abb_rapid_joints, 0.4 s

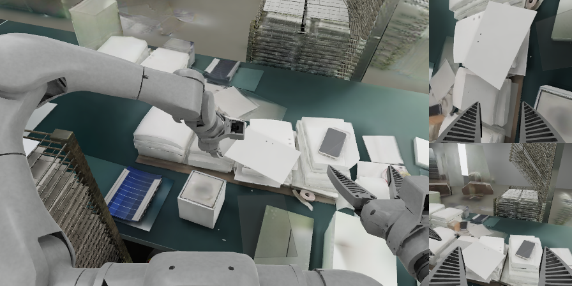R joints -134 -11 136 -168 140 -68 -5, 275 -333 479, 95 0 -33, 0 -100 1, 119. L joints -39 23 115 -117 -83 56 0, 528 -47 275, 46 -21 -87, -87 8 -48, 60. Camera -109 -4 982, 67 -3 -74, -1 -100 3
T_ROB_R: MoveAbsJ [-133.9,-10.9,136.3,-168.1,140.2,-67.9,-5.5], vmax, fine, tool0;
T_ROB_R: g_MoveTo 118.9;
T_ROB_L: MoveAbsJ [-39.1,23.2,115.1,-117.1,-83.5,55.6,0.4], vmax, fine, tool0;
T_ROB_L: g_MoveTo 59.8;

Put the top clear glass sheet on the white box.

T_ROB_L: MoveAbsJ [-32.5,3.8,120.9,-98.2,-60.8,42.2,-19.7], vmax, fine, tool0;
T_ROB_L: g_MoveTo 40.7;
